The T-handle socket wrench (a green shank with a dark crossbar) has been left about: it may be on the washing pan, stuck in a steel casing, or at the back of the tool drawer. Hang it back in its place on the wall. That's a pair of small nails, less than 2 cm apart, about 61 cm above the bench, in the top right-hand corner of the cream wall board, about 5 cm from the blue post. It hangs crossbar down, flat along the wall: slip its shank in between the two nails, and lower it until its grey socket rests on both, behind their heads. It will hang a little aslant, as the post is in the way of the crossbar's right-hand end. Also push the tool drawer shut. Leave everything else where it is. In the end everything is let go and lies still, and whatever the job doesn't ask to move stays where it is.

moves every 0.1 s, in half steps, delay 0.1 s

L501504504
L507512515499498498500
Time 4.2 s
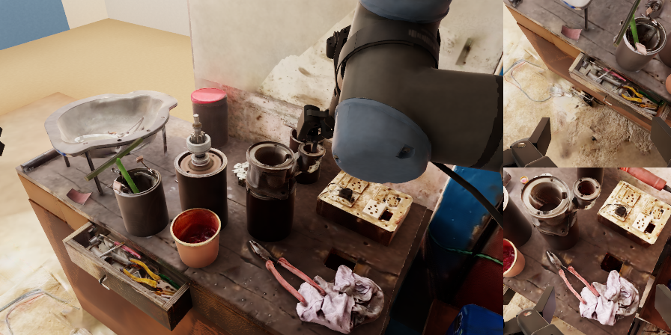C538 R533591376504587549600499495087 L382594377501588547600499499088

L514528531498494494500
L521544546499490492500
L527562559498486488500
L530576568498484486500
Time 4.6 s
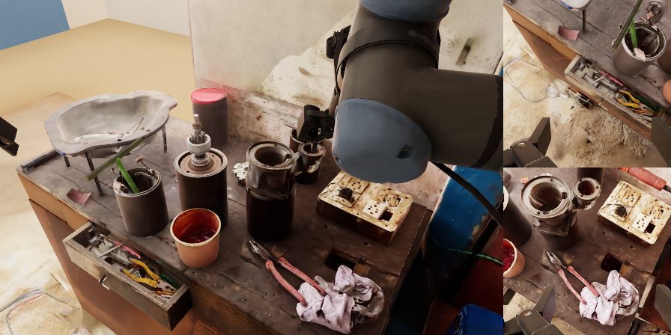C538 R533591376504587549600499495087 L385599383502588547600496503088

L534592575497482484500
L532606576496480482500
L534622575496478480500
L531634570495476478500
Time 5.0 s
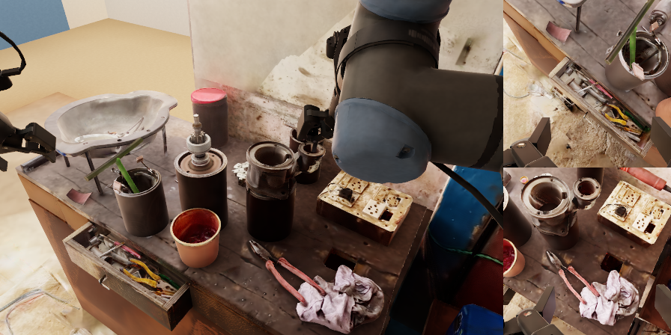C538 R533591376504587549600499495087 L391618398507589546597484517088

L530644562495476478500
L525650551495474478500
L522654537495474477500
L516656524495472477500
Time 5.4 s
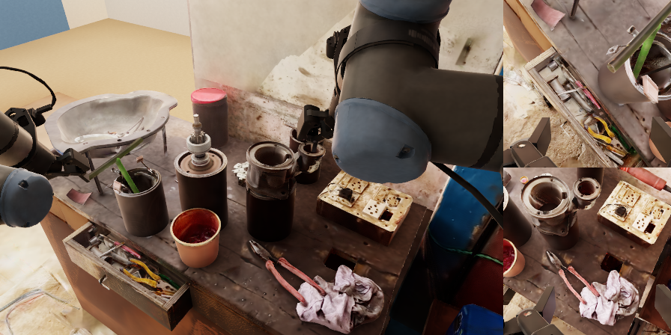C538 R533591376504587549600499495087 L396645408512589545590472533088

L511654509493472477500
L507650496493472477500
L504642480493472477500
L500632468493474477500
